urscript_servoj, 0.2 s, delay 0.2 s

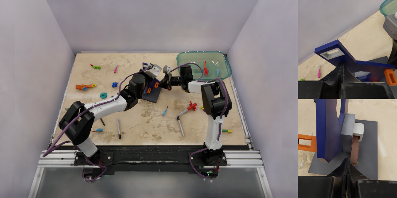R joints 14 120 70 17 -62 -30, 432 -48 77, 16 95 -25, 99 -17 -2, 0. L joints -44 95 60 27 -26 24, 420 29 227, 95 -29 -13, -32 -83 -45, 0. Camera -155 12 954, 48 0 -87, 0 -100 0
servoj([0.2450, 2.0996, 1.2261, 0.2959, -1.0898, -0.5264]) # right
rq_move(255) # right
servoj([-0.7627, 1.6626, 1.0529, 0.4794, -0.4553, 0.4219]) # left
rq_move(255) # left

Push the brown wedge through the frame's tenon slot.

servoj([0.1962, 2.0659, 1.1767, 0.2598, -1.1280, -0.5836]) # right
